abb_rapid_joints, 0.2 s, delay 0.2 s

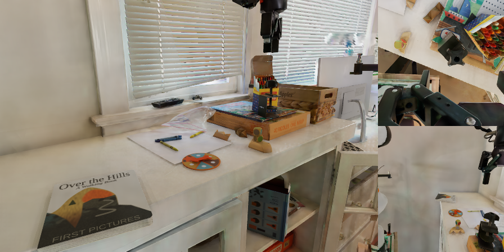R joints -19 -6 -16 -92 -2 84 141, 408 -308 261, -3 0 -100, 5 -100 0, 87. Camera 188 450 259, 55 -78 -29, -82 -57 -3
MoveAbsJ [-19.1,-5.9,-16.4,-91.8,-2.1,84.2,141.3], vmax, fine, tool0;
g_MoveTo 87.3;

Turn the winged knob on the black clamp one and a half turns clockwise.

Stop;
